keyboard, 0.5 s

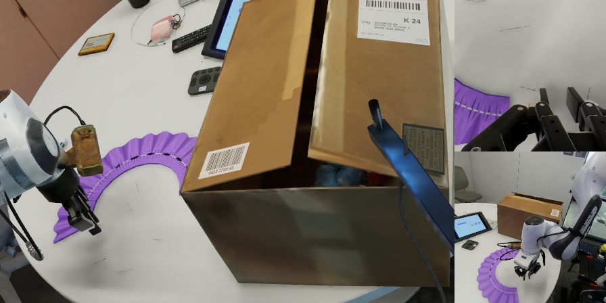R -610 822 738, -1 100 -5, 33 -4 -94, 27. Camera 871, -26 67 69, 93 36 0

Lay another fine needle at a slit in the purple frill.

> a1 f8 s42 e2 x1
